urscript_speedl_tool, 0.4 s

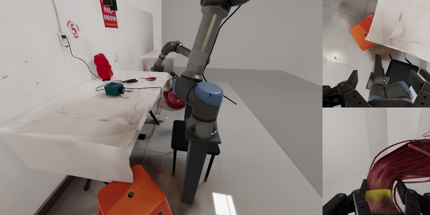R 233 613 1949, 96 24 11, -26 96 13, 53. L -141 -56 449, 0 100 0, -15 0 99, 86. Camera 1159, 0 52 86, 100 0 0

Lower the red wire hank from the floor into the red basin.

speedl(in_tool([0.023, 0.032, -0.001, -0.03, -0.01, -0.02]), a=5) # right
rq_move(209) # right
speedl(in_tool([0.000, 0.000, 0.000, 0.00, 0.00, 0.00]), a=5) # left
rq_move(3) # left
